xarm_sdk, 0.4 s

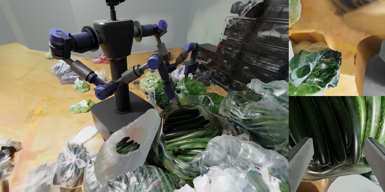R 630 -32 879, 37 22 -90, 61 -79 6, 52. L 417 463 788, 0 -1 -100, -4 -100 1, 90. Camera 1011 -644 1411, -61 55 -56, 67 74 0
right.set_servo_cartesian([629.8, -32.2, 878.5, 176.3, -25.2, 39.2])
right.set_gripper_position(488)
left.set_servo_cartesian([417.2, 463.3, 787.8, 179.2, -0.1, -2.2])
left.set_gripper_position(846)

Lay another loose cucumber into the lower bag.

right.set_servo_cartesian([636.4, 51.9, 814.3, 171.1, -21.3, 49.1])
right.set_gripper_position(476)
left.set_servo_cartesian([417.2, 463.3, 787.8, 179.2, -0.1, -2.3])
